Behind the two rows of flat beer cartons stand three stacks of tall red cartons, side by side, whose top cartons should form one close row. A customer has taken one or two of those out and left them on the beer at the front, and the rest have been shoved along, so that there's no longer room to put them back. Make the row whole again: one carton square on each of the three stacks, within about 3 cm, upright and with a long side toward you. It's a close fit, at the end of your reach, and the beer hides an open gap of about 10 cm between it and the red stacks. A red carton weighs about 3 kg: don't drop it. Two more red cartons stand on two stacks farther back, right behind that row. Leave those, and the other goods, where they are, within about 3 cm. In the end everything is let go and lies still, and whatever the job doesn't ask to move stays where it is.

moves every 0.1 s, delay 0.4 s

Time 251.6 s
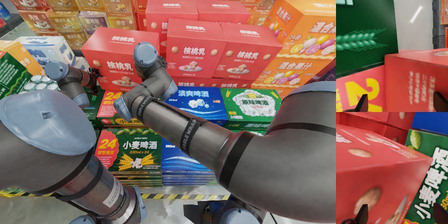C556 R468623392482580558524561424088 L400646400506580560508440580087

hold
R501500502 L501501501
R501500503 L502501502
R501500504 L502501503
R502500504 L502500504
R502500504 L502500504
R502500505499501500500 L502500505
R502500505 L502500505
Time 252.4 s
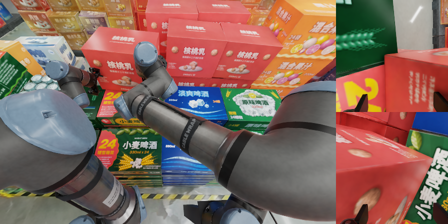C556 R468623393482580558524561424088 L400646400506580560508440580087

R502500505 L502501505
R502501505 L502501504
R502501505 L502501504
R502501505 L502501504
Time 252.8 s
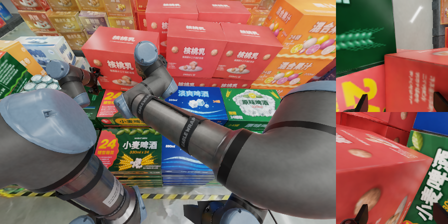C556 R468623394482580558524561424088 L401646401506580560508440580087

R502501505 L502500504
R502501505 L502500504
R502501505 L502500504
R502501505 L502500504
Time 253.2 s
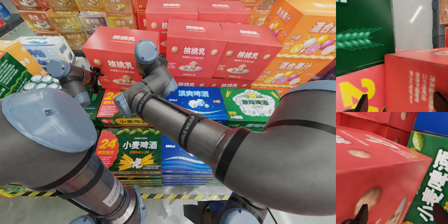C556 R468623395482580557524560424088 L401646402506580560508440580087

R502501505 L502500504
R502500505 L503501505
R502500505 L503501505
R502500505 L503501505500499500500
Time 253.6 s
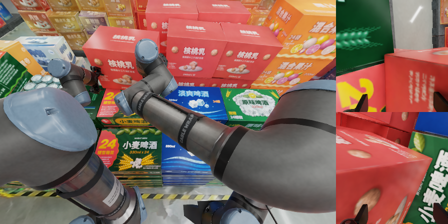C556 R469623396482580557524560424088 L401646403506580560508440580087

R502500505 L503501505
R502501505 L502501504
R502501505 L502500504
R502501505 L502500504
